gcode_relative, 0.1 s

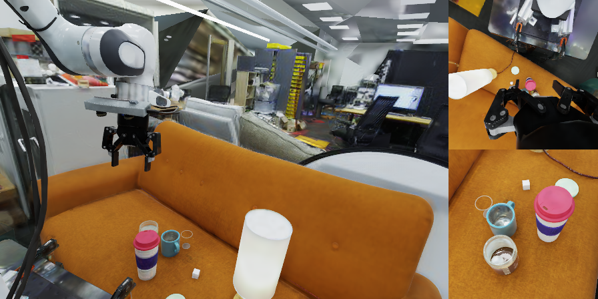R 344 -10 524, -19 -4 -98, -26 97 1, 87. Camera -60 -426 791, 88 34 -34, 38 -92 8

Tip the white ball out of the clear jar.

G91 G1 X5.3 Y5.9 Z-10.8 A-1.2 B0.4 C2.5 S87.2
